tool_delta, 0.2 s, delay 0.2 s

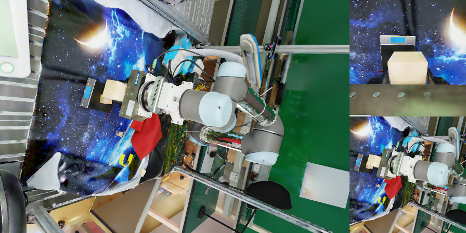R 387 535 -123, 0 100 0, 42 0 91, 60. Camera 650, 75 58 -31, 61 -79 0

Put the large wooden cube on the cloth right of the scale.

R523602499500499482459
